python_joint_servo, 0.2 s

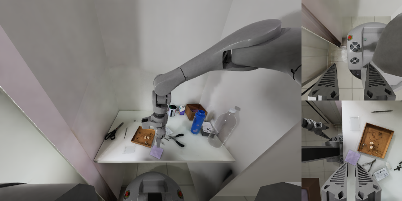R joints 43 -16 -122 -111 96 -60 7, 238 -22 108, 0 0 -100, 100 -2 0, 31. L joints 119 -1 0 -107 0 48 1, -53 224 -292, 18 0 -98, 0 -100 0, 119. Base. Camera -113 23 631, 87 0 -50, 0 -100 0
right.servo_j([0.757, -0.273, -2.127, -1.934, 1.675, -1.042, 0.130])
right.gripper.move(0.031)
left.servo_j([2.070, -0.011, 0.008, -1.862, 0.005, 0.833, 0.011])
left.gripper.move(0.119)
base.move(0.000, 0.000, 0.000)

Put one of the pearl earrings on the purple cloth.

right.gripper.move(0.032)
base.move(0.009, 0.004, 0.001)
